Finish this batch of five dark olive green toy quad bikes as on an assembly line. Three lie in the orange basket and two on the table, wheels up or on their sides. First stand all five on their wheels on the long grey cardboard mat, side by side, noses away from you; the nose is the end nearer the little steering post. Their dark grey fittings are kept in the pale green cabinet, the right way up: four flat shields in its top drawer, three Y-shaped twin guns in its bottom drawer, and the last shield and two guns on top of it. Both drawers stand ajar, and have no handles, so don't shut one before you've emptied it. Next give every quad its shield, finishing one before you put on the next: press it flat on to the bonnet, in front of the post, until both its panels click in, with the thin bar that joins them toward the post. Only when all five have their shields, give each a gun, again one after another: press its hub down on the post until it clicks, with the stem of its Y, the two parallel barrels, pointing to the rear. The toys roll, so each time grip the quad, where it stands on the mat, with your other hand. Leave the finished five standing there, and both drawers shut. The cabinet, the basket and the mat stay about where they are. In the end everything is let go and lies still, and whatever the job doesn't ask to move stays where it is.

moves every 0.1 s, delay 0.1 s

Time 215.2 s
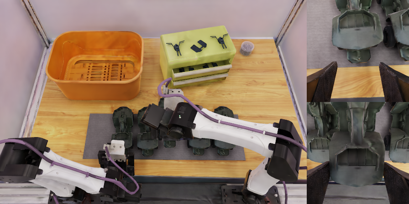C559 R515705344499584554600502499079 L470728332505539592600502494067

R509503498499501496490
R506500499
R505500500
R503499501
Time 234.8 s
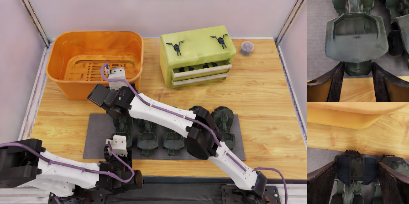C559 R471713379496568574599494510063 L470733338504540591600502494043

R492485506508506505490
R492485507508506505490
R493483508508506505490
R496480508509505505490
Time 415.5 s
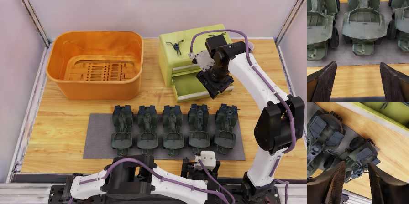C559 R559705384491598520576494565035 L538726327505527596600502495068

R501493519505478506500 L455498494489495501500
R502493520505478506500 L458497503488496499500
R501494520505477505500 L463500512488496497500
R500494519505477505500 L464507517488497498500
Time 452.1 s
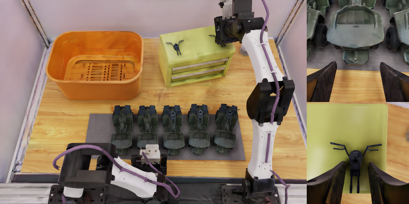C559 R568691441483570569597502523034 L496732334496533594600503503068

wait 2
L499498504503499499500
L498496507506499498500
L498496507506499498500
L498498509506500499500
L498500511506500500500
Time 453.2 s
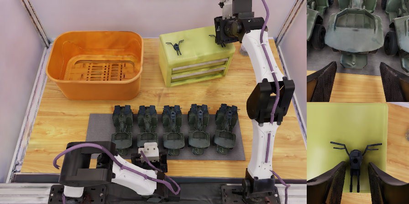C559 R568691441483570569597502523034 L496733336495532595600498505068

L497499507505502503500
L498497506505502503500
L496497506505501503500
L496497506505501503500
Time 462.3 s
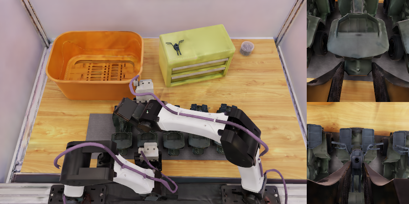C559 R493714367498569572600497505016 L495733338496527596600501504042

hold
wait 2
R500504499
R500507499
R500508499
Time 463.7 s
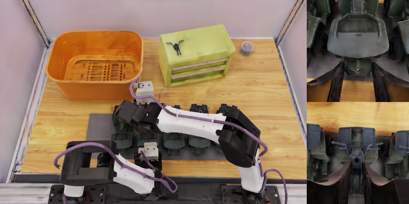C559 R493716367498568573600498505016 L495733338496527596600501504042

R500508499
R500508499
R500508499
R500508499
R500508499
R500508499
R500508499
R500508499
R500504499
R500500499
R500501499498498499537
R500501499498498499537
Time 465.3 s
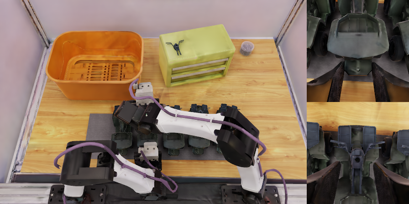C559 R493718367498569572600497506051 L495733338496527596600501504042

R501495500
R501482500
R500469500
R500457501
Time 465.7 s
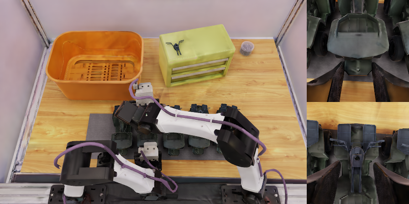C559 R493716366498570571600496506051 L495733338496527596600501504042

R501451502
R509453509500499500500
R515455516
R515466515
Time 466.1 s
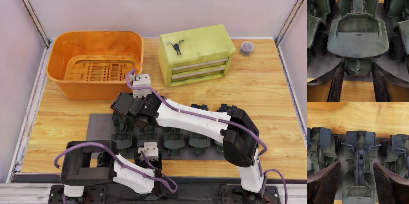C559 R492705368497570572600497507051 L495733338496527596600501504042

R519468521501498500500
R519469524501497501500
R520464530502496502500
R520456536503496504483 L500500500500500500528
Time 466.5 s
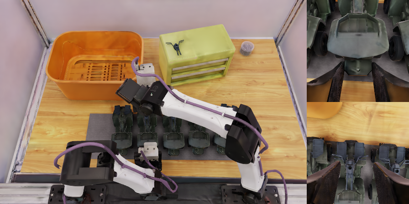C559 R497701376499572570600494508051 L495733338496527596600501504042

R520452538504495505483 L500500500500500499528
R518451536504494505488 L500500500500500500523
R512460523504495504500
R511461523504495504500
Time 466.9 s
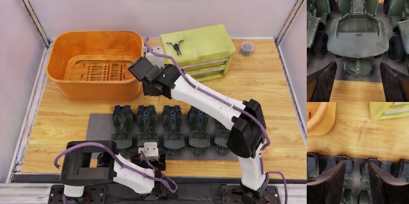C559 R504693389496571571600496509035 L495733338496527596600501504069

R513465525503495503500
R516464531503494503500
R514471527503496502500
R515481529502496500500 L500497496
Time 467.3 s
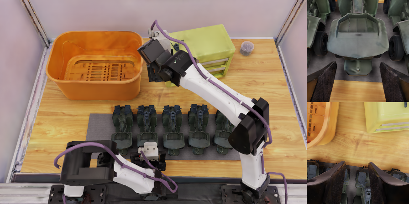C559 R509682397492567573599500512035 L495733338496527596600501504069

R512490529500495499500 L500493492
R512489534500494499500 L500490488
R510490528500495500500 L498493490
R515490530501496500500 L492492489498499502500
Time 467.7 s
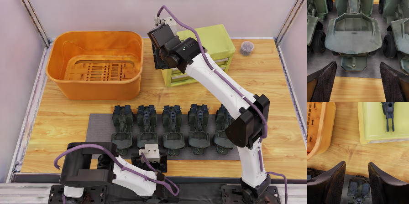C559 R513680407491568573599498514035 L497730335498526596600499502069

R514493530501495501500 L487490488497499502500
R515493537501494501500 L486487484495499502500
R509495529501495501500 L489489487495498501500
R512500531501495501500 L482485487492498499500
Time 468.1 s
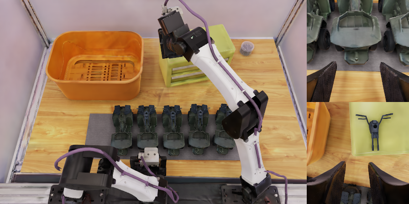C559 R518678418489567573599499517035 L496728331499527596600502500069

R512505529501494501500 L474483487490499499500
R513505535502494502500 L467480484488500499500
R508502529502495502500 L469486487490500501500
R504497521503496502500 L460497494492500505500
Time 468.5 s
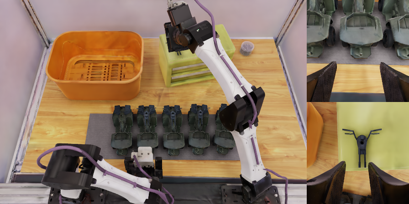C559 R523681425487568572598498519035 L493722328502533594600496499069

R498495508502497502500 L453506499493500506500
R495492500502497502500 L447508501494500507500
R493491500502497502500 L461504500494500504500
R494490500503498502500 L471508503497501504500
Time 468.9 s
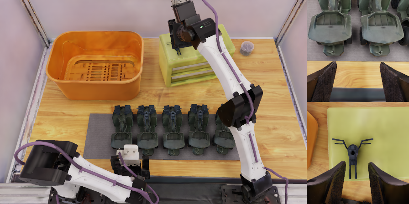C559 R525683429486568572598498520035 L481721327503537593600496498069

R494490501503498502500 L475513506500501505500
R495493501502499502500 L475516508501501506500
R495494501502499502500 L481513508501501503500
R495494501 L486509508502501501500
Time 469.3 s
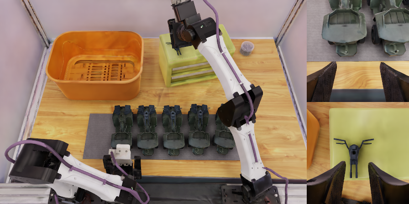C559 R525681429485567572598499521035 L475725328503538593600500496069

R496498501 L488507508
R497498501 L489505509503501501500
R498498501 L489505509504501501500
R499498501 L489504509504501501500
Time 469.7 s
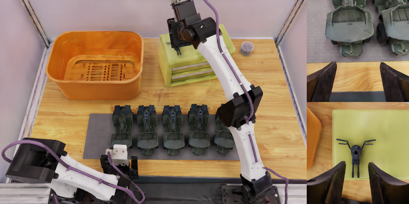C559 R524681428484567572598499522035 L473727330504537593600500495069

R500498501 L490503508504500501500
R500499501 L492501507
L494500506
L493500505
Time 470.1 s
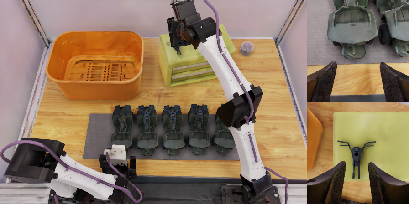C559 R524680429484566573598500522035 L472728331505535593600499495069

L492500505
L492500505
L493500504
L497499502
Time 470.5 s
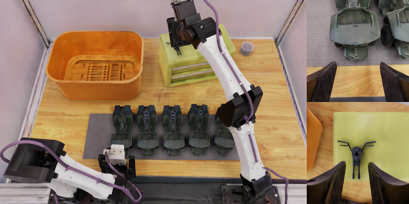C559 R524680429484566573598500522035 L471728332504534594600500495069

hold
hold
hold
hold
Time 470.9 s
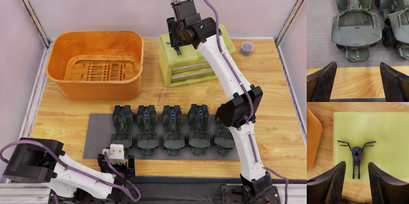C559 R524680429484566573598500522035 L470728332504534594600500495069

R500504501 L500504505499497500500
R500508502 L500507509499493500500
R499511503 L501507508500494500500
R499508502 L503506504500497500500
R498499503503501502500 L505503500
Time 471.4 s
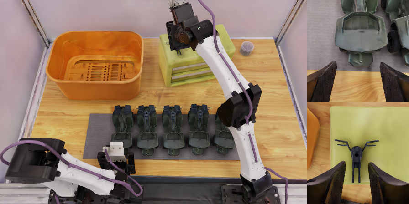C559 R523687429485570570598499522035 L469729334499534594600501501069

R498494504505501502500 L504501500
R499487502505501503500 L503501500
R500482501505501503500 L503501500
R500479500505501503500 L503501500
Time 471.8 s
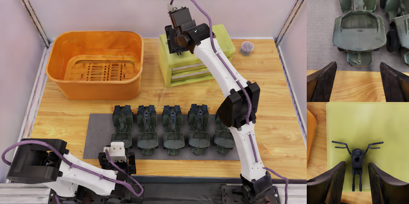C559 R523691430485570570598499522035 L470730334499534594600500501069

R501480499505501502500
R501481499504501502500 L502503504500498501500
R501481498504501502500 L502506508500497500500
R501483498504501502500 L502508512
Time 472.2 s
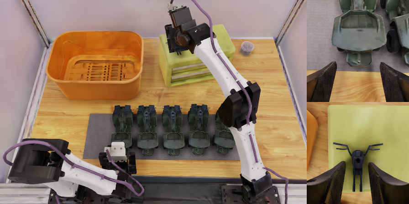C559 R523689431485569571598499522035 L470731335497534594600502503069

R501487499503501501500 L503509512
R501494500 L502508508
R501505502 L503504504
R501514503 L505500501
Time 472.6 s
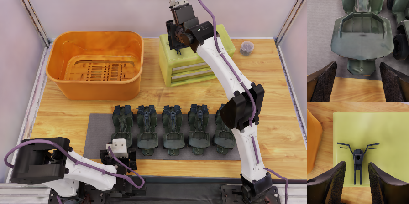C559 R523684430484566574598500521035 L470733338495534594600503505069

R500516504 L503499500
R500519504
R500512503
R500511504
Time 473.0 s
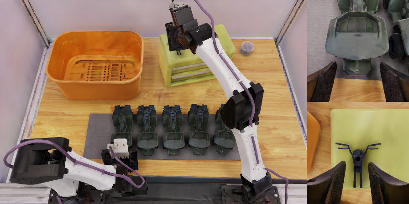C559 R522688431484567573598500521035 L471733338496534594600502504069

R501510503
R501507503
R501506502
R502502502
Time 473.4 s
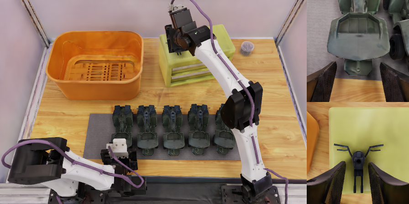C559 R522690431484567573598500521035 L470733338496534594600501504069

R502501501
R502502500
R502503500
R502502500
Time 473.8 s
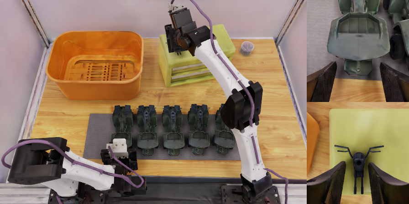C559 R522690431484566573598500521035 L470733338496534594600501504069

R502501500
hold
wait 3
R501500501500500500465 L500500500500499500460
R501500501500500500465 L500500500500500500460
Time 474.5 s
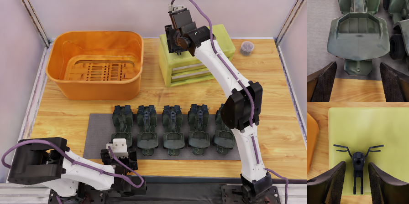C559 R522691431485567573598500521024 L470733338496534594600501504057

R501500500500500500477 L500500500500500500472
R501500500500500500484 L500500500500500500488
R501500500500500500484 L500500500500500500488
R501500501500500500484 L500500500500500500488
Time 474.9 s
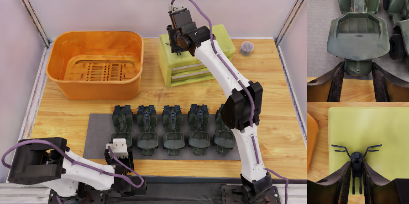C559 R522691431485567573598499521017 L470733338496534594600501504042

R501489498
R501478495501499501490
R496470488
R492470481500500501490
R484480470
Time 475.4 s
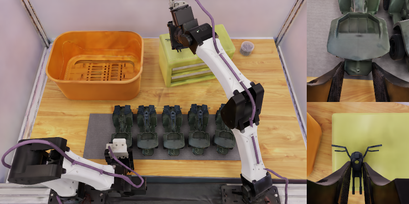C559 R522683431484564575598501521017 L470733338496534594600501504042

R475488460496501499490
R470494457495501499490
R470500456495502500490
R474506458495504499490
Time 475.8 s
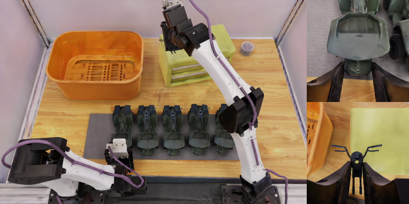C559 R513678420482564575597501523017 L470733338496534594600501504042

R477509458495505499490
R484508468496505499490
R483510468497505499490
R483513467498505499490
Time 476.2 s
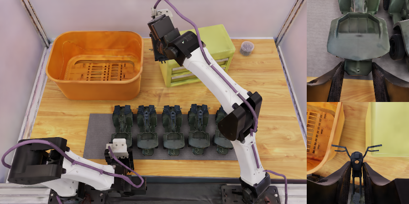C559 R505678409483565574598503521017 L470733338496534594600501504042

R479515463498505499490
R480510471499504500490
R476508473501504501490
R478511474501505500490
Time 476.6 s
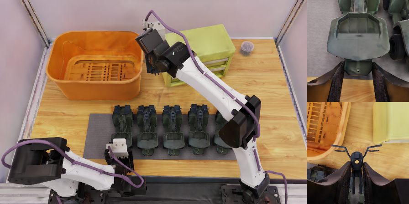C559 R499681399484567573598502519017 L470733338496534594600501504042

R477515469501506500490
R479513474501505500490
R478514474501505500490
R479515476501506500490
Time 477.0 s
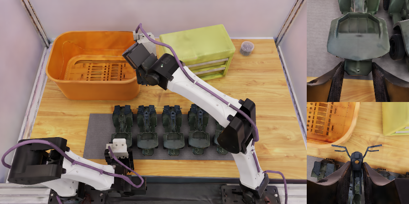C559 R493685391486567573598502518017 L470733338496534594600501504042

R477520473501507499490
R481522477500505498490
R479530477499506496490
R479539478498507494490
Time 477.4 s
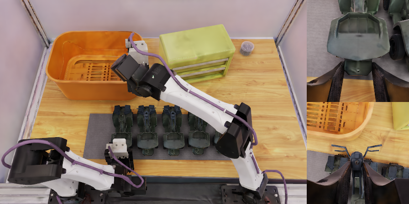C559 R484684382484564576599507515017 L470733338496534594600501504042

R476546477498507493490
R479543480498505492490
R480542481498505492490
R483536486499506493490
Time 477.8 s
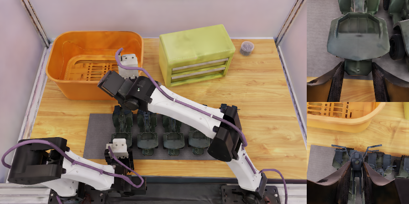C559 R477693375488565575599505512017 L470733338496534594600501504042

R483534488500507494490
R485537487499506492490
R492534488498505491490
R496532491498504491490
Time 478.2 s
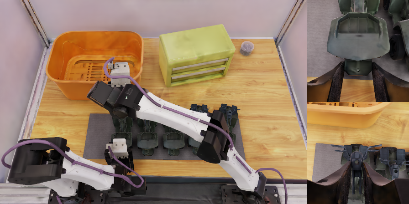C559 R470697372490564576599506508017 L470733338496534594600501504042

R501531494499504491490
R502529495499503492490
R500530495499502492490
R499531494499502491490
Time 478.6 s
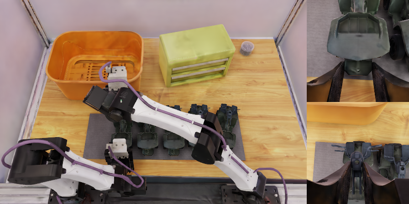C559 R469699371492565576600506506017 L470733338496534594600501504042

R499533495499502491490
R498534495499502491490
R500531494499501491490
R501525495500501492490
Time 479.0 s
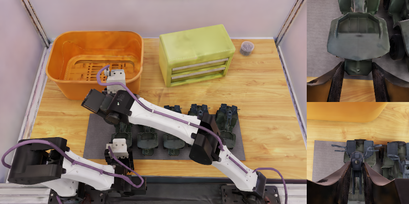C559 R468703371493565575600505505017 L470733338496534594600501504042

R502522496500501492490
R502522497500501492490
R503522497500501492490
R503522497500501492490
R503522497499501492490
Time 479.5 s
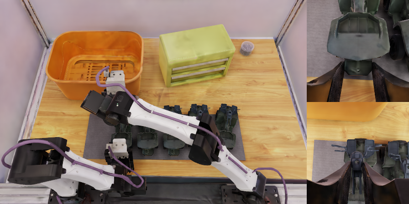C559 R468704370494565576600504505017 L470733338496534594600501504042

R503521497499501493490
R503515497499500494490
R503504499
R502496500
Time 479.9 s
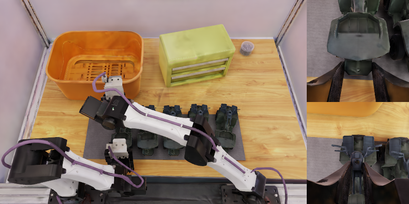C559 R468710369498566575600498504017 L470733338496534594600501504042

R501495501
R500495501
R500497501
R500497500
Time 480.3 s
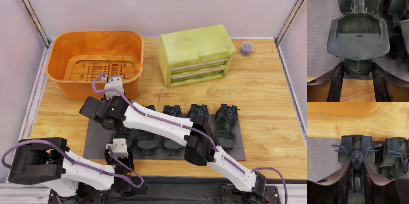C559 R469710369499566575600497504017 L470733338496534594600501504042

R500497500
R500497500
R500497500
R500497500
R500497501
R499497500
R500497500
R500497500
R499501499500501502490
R499504497
R499504497
R499505496
R497502496501502504490
R497501497501502504490
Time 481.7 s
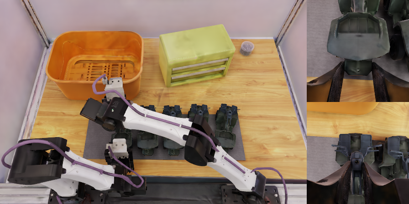C559 R469712369499566575600496504017 L470733338496534594600501504042

R498502498501502503490
R499504499
R499504499
R499503500
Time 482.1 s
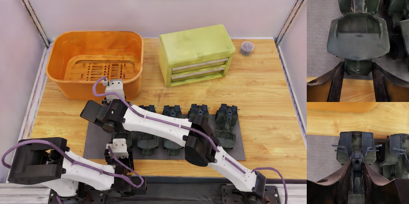C559 R469714368500566575600497503017 L470733338496534594600501504042

R499498500
hold
hold
hold
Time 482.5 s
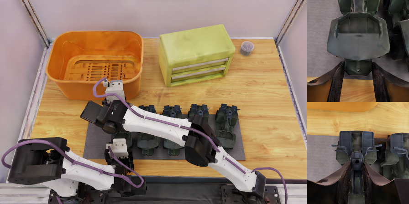C559 R469714368499566575600498503017 L470733338496534594600501504042

hold
hold
hold
hold
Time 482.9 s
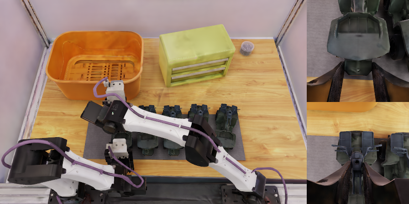C559 R469714368499566575600498502017 L470733338496534594600501504042

R499502500
R499505500
R499507500
R499509501
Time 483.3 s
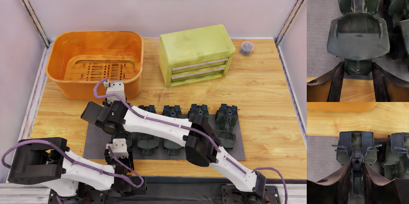C559 R469714368499565576600499502017 L470733338496534594600501504042

R499512501
R499514500
R499513501
R499513501
